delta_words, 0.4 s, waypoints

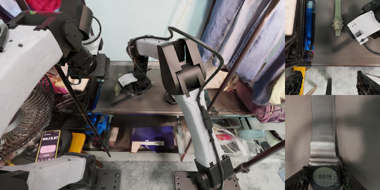R -27 559 487, -11 99 -7, -52 0 85, 37. L -154 343 370, 1 87 49, 100 0 -3, 64. Camera 573, -1 77 63, 100 1 0

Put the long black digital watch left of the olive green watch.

R right 1 up 17 near 1 tipaway 0 open 17 L right 0 tipaway 0 open 1
